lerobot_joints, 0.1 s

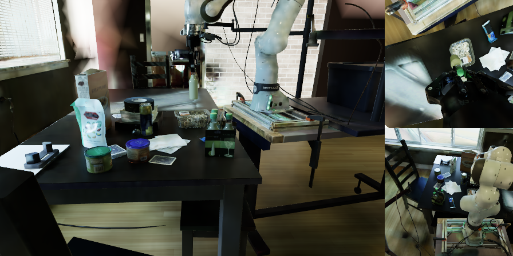R joints -11 -25 -10 -155 -5 129 11, 351 -127 285, -1 1 -100, 44 90 0, 26. Camera 649 1162 402, -21 -93 -32, -98 22 0
{"j1.pos": -10.7, "j2.pos": -25.1, "j3.pos": -9.7, "j4.pos": -155.0, "j5.pos": -5.5, "j6.pos": 129.3, "j7.pos": 11.1, "grip.pos": 30}

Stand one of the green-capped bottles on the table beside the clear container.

{"j1.pos": -11.7, "j2.pos": -19.2, "j3.pos": -13.3, "j4.pos": -152.8, "j5.pos": -6.1, "j6.pos": 133.7, "j7.pos": 5.2, "grip.pos": 0}
